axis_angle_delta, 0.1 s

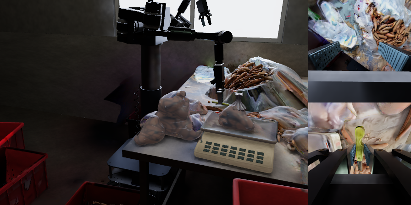R 579 -317 132, 12 -6 -99, 4 100 -6, 20. L 351 497 475, 32 1 -95, 62 -76 20, 84. Base. Camera 707 -1780 641, -31 89 -34, 94 33 0

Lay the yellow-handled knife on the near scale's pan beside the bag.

right position: 1.9 -7.0 2.0; rotation: 0.68 -0.56 -0.46 2.0; gripper: 1.5
left position: 0.0 0.0 0.0
base: 0.0 0.0 0.0
